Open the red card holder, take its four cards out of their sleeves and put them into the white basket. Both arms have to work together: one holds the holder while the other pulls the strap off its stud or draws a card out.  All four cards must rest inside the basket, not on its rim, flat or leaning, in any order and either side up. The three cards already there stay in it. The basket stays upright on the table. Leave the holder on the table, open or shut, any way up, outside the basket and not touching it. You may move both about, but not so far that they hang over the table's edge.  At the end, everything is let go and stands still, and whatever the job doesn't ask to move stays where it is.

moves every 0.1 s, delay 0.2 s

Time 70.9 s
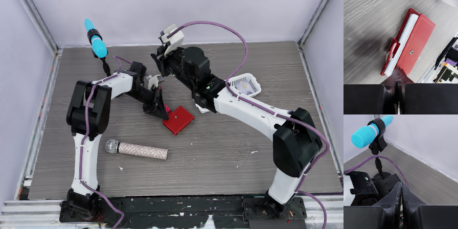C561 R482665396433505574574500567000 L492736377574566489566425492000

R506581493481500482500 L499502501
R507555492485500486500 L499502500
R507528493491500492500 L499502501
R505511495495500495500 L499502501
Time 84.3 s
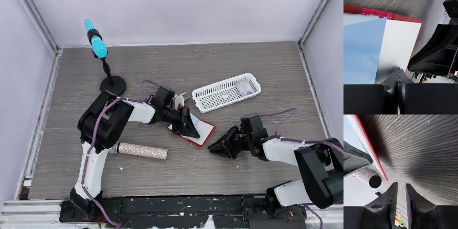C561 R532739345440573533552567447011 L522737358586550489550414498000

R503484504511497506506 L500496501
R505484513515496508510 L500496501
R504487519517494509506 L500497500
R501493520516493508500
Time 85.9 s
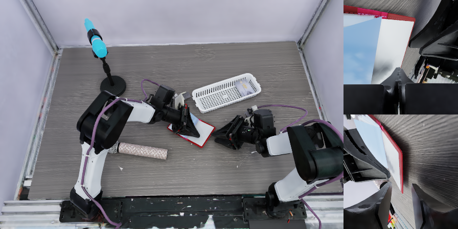C561 R536737357430554546544584468027 L522736358586550490550413497000

R496494502503498502500
R496494502503498502500
R496494503503498502500
R497495502503498502500
R497496502502498502500
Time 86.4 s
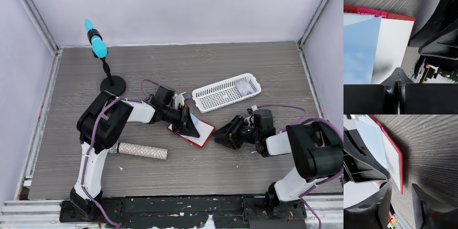C561 R536737357429554546544584468027 L522736358586550490550413497000

R498497501
hold
hold
hold
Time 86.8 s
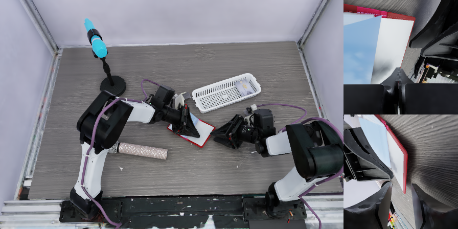C561 R535736357428552546543586471027 L522736358586550489550413497000

hold
hold
hold
hold
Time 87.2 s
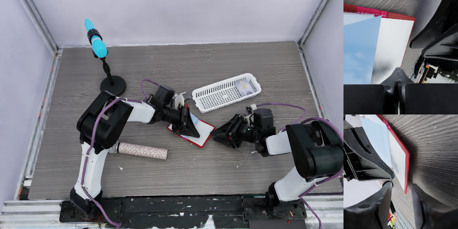C561 R535735358427551546542586471027 L522736358586550489550413497000

hold
R499504501 L493487503
R499506501 L486474506500502500500
R499505501 L487474505
R498504502501501499494 L478473510502503500500
R497503503502501500494 L470476512503504500500
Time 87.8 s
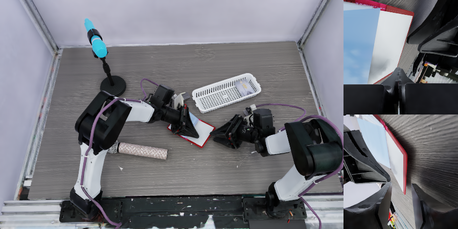C561 R535737357427552545542585470027 L520733357586550488551414499000

R497504503502501499495 L472484509502504500500
R495505503 L467485512503505501500
R492503505 L466485513503505502500
R493502505 L473487510503505502500
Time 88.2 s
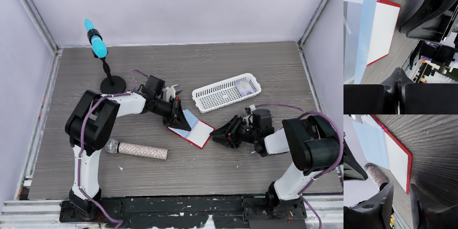C561 R534738358427551545542586471022 L512727361585551488551414499000

R493501507 L471490514503504503500
R494500508 L473494514503504504500
R494500508 L474495516503504504500
R495500507 L481500512502504503500
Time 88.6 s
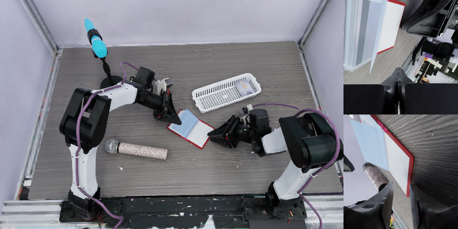C561 R532738358427551545543586472022 L504723366584553487553415497000

R496501506 L483509509500503505500
R496501505 L486516506498503506500
R496501505 L487518509498503507500
R496500505 L486517511499502507500
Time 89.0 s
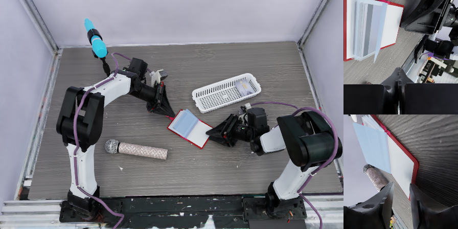C561 R531738360427551545543586472022 L499719371583555488554416493000

R497500505 L486517511499501507500
R497500505 L487517509499501507500
R497501504 L488518508499501506500
R497501503 L489518509500501506500
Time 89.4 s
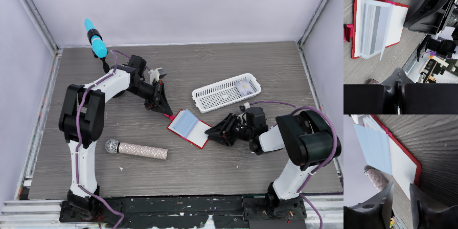C561 R530738360427551545543586472022 L496719373581557487556418493000

R498501503 L489518508500501506500
R498500504500502500478 L491516507500501506500
R499500504500502500478 L493516505499501505500
R499500503500502500486 L495515504499501504500
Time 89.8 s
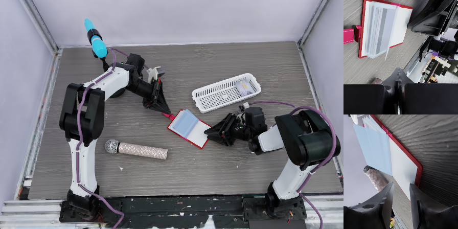C561 R530738361427551545543586472018 L494720375580559487558419492000

R499500502 L495516503499501504500
L495515504499501504500
L495515504500501504500
L496514503500501503500
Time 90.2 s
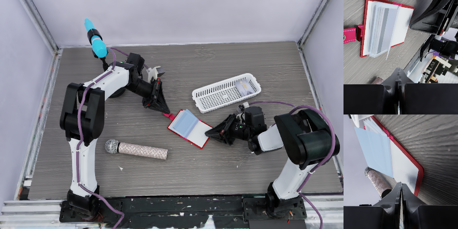C561 R529738361427551546543586472000 L494720375579559487559420492000

L497509501
L498503501
hold
hold
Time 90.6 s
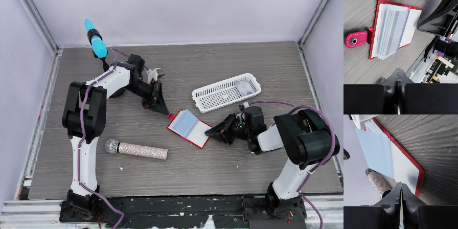C561 R529738362428551547543586471000 L493724376577562486561421492000

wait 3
R507499506497504497500
R514496513495507494500
R520496520493510491500
R524494526494511490500
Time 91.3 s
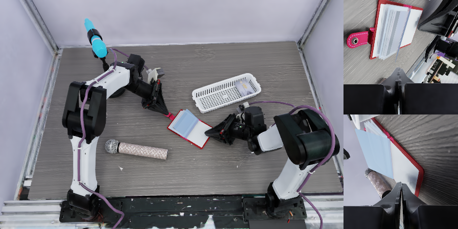C561 R529739362429552546543585470000 L493724376577562486561421492000

R526498527493511490500
R527506524491510489500
R520510514492507491500
R514513506494504494500
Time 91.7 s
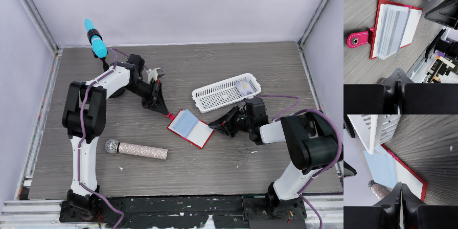C561 R534736370437559551545581463000 L493724376577562486561421492000

R509517498495502496500
R508518496495501497500
R507515497497501497500
R506512497
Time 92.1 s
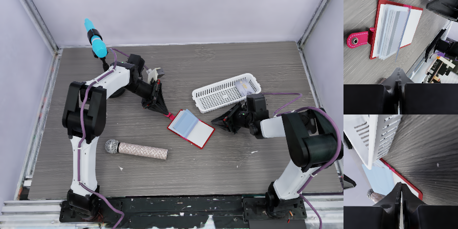C561 R536738373442563551547577458000 L493724376577562486561421492000

R505509498
R505507498
R503506495
R501506491
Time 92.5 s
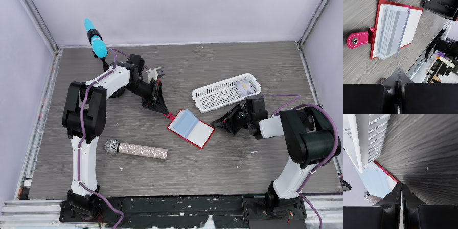C561 R537740373442565550548576456000 L493724376577562486561421492000

R500506487
R499505484
R498502484
R497501482
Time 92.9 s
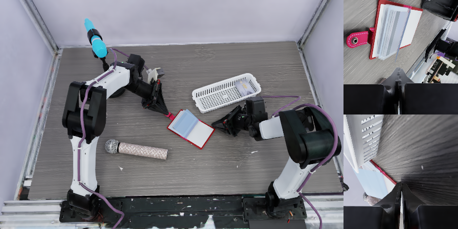C561 R537742372443565550548576456000 L493724376577562486561421492000

R499501484
R499501486498503500500
R499501487498505500500
R499501487499506500500
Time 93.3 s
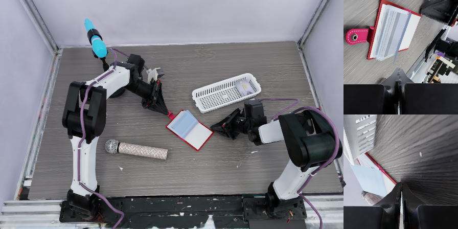C561 R536742369443565551548576457000 L493724376577562486561421492000

R499501486498508499500
R500501487499509499500
R500501489499509499500
R502501492499507499500
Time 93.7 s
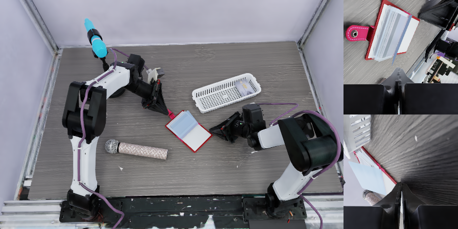C561 R535742366445565553546576454000 L493724376577562486561421492000

R503501496499505500500
R504501497499504500500
R504501497499503499500
R503501497
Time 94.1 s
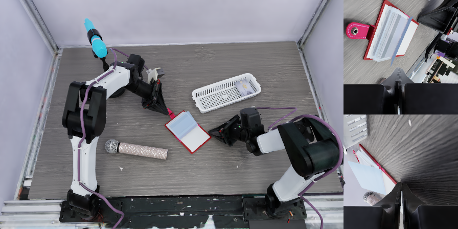C561 R534742364448565555544576452000 L493724376577562486561421492000

R503501497
R503501497
R503501497
R501501498
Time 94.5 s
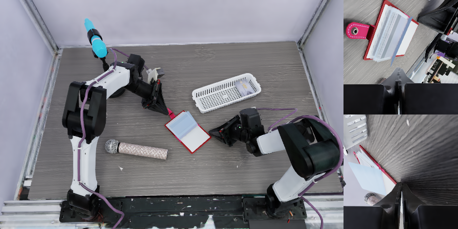C561 R534742364449565556543576451000 L493724376577562486561421492000

R500501498
hold
hold
hold
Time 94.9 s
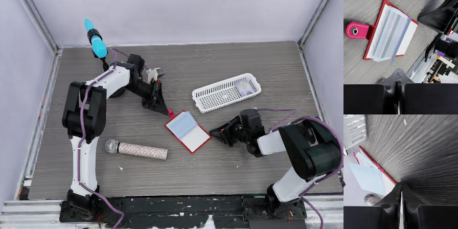C561 R535742364450566557543576451000 L493724376577562486561421492000

R501492500500498500514
R502483501500497500507
R497478496500496500507 L501506500
R492478492500496500500 L503511500
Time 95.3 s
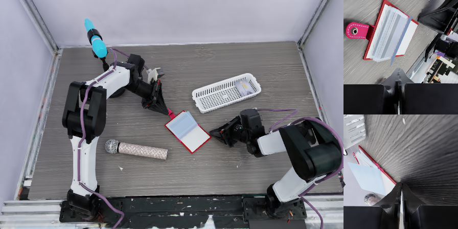C561 R535741363450566556543575450005 L493724376577562486561421492000

R485482488500496500500 L504516500
R482487485 L505521500
R481494484499500500500 L505525498
R483499484499504500500 L504526497
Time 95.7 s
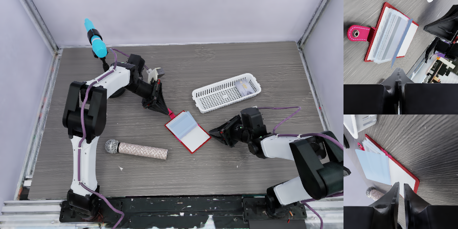C561 R533735359448566555545575452005 L493725377578562486561421491000

R484503483498506499506 L503524495
R486505484498507499506 L504521494
R491502493499507499500 L504517493
R498504501500507500500 L504516493
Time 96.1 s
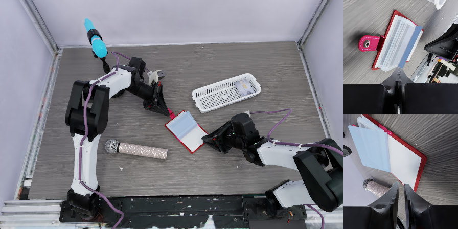C561 R526734352447567553547574452009 L494730378578562487561421492000

R503508505500506500500 L505517491
R503511506501504500500 L504516491
R501512506501503500500 L504515490
R500511506 L504512491
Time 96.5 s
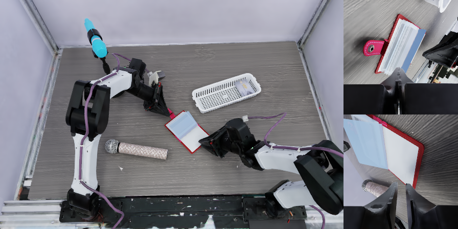C561 R524736350450568554545573449011 L494732378578561488561421492000

R499508506503502501500 L503511491
R499505506503501502500 L503510490
R499505506503501502500 L503510490
R498505506503501502500 L503509491
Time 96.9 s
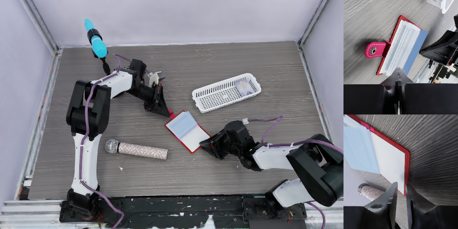C561 R525740350452569553546572448011 L494733378578561488561421492000

R498504506503501502500 L502506495
R499504504 L500503499
R501504503
R501504502
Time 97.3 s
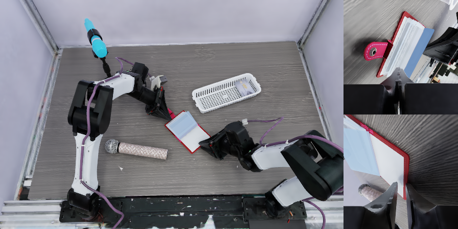C561 R524741351451567555544574449011 L495735376578561486561421493000

R501504502
R501504502
R501504502
R502504500
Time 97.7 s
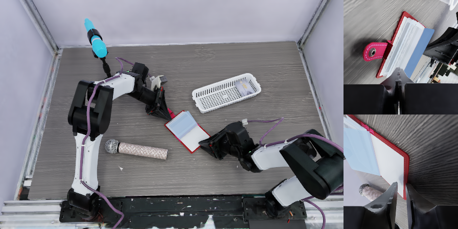C561 R524741351450566556544575450011 L495735376578561486561421492000

R503504499
R503504499
R503504499
R503504499
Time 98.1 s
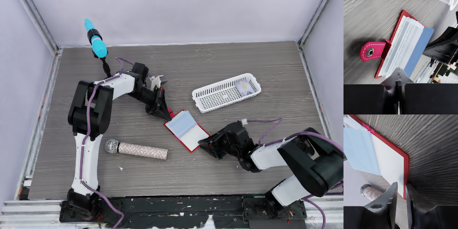C561 R524741351450566556543576450011 L495735376578561486561421492000

R503504499
R503504498
R502504498 L504500497
R502504498 L508501494
R502504498 L511501492
R502503498 L515499492
R502503498 L520494492502501497500
R502503498 L523490493503501494500
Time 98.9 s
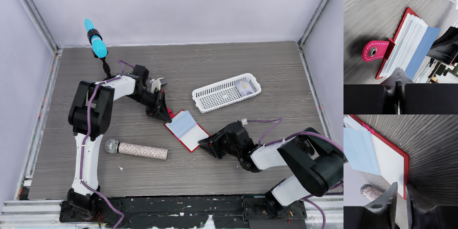C561 R524741351450565556543576450011 L496737374577562484562421495000

R503503499 L524487491503501492500
R502503498 L525483489503501491500
R502503498 L525481488503501491500
R501503498 L525479488504500491500
